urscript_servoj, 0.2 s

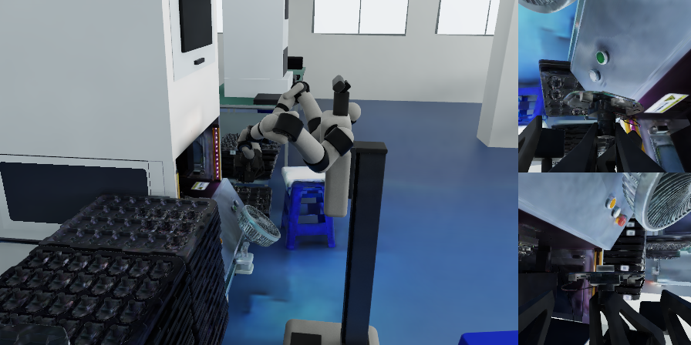R joints 40 143 56 -142 -83 10 10, 372 4 107, 27 82 -51, -96 28 -4, 88. L joints 42 145 84 -136 -68 -38 4, 377 20 112, 28 -40 -87, 93 33 15, 13. Camera 66 1790 782, 13 -93 -34, -99 -13 0
servoj([0.6941, 2.5032, 0.9729, -2.4808, -1.4525, 0.1826, 0.1672]) # right
rq_move(5) # right
servoj([0.7255, 2.5328, 1.4610, -2.3687, -1.1890, -0.6715, 0.0668]) # left
rq_move(218) # left

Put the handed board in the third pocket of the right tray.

servoj([0.7294, 2.5473, 0.9993, -2.4520, -1.4444, 0.1996, 0.1487]) # right
rq_move(1) # right
rq_move(255) # left
